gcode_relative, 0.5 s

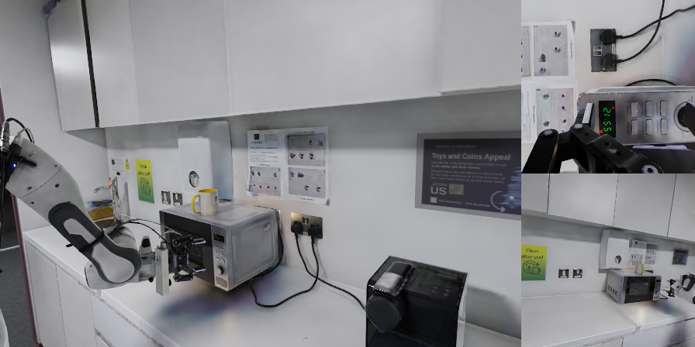R 563 -76 183, 92 -39 -5, -5 2 -100, 88. Camera -82 -803 580, 79 59 -14, 60 -80 -4

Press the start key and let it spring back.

G91 G1 X0.5 Y0.5 Z-0.4 A0.0 B0.2 C0.1 S87.6
